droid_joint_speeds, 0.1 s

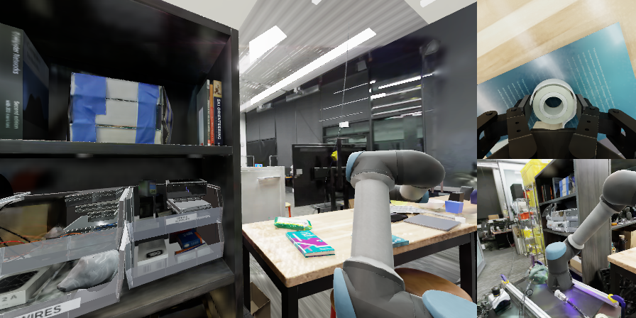R joints -247 -45 66 -111 -90 -32, 421 -656 46, 0 0 -100, -58 -82 0, 50. Camera -71 473 459, 89 -45 2, -45 -89 -1

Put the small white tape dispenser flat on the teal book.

[-0.01, -0.05, 0.11, -0.13, 0.04, -0.01, 0.00]
